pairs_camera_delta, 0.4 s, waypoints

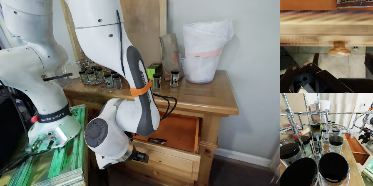R -19 290 610, 27 57 78, 92 9 -39, 79. Camera 357, -10 -89 -45

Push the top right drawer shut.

position x=-2 y=+7 z=+1 rotation rx=-0.6 ry=+0.2 rz=+1.0 grip=-1
